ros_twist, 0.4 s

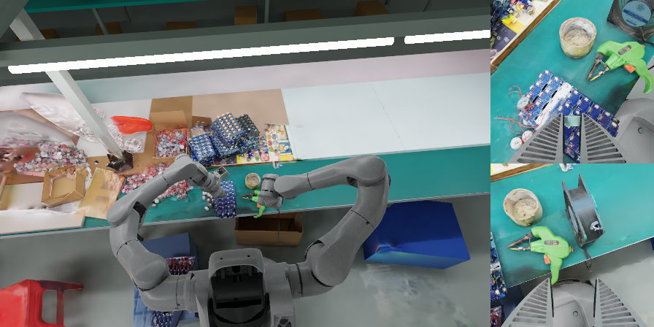R 401 -159 145, 22 -8 -97, -33 -94 0, 61. L 504 62 108, 19 -24 -95, -81 -59 -1, 23. Camera -114 -24 1307, 55 -3 -83, -9 -100 -3

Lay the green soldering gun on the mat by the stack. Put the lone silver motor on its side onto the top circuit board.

right_twist: {linear: {x: 0.000, y: 0.000, z: 0.000}, angular: {x: 0.00, y: 0.00, z: 0.00}}
right_gripper: {position: 0.062}
left_twist: {linear: {x: -0.007, y: -0.023, z: -0.081}, angular: {x: 0.00, y: 0.02, z: 0.01}}
left_gripper: {position: 0.000}
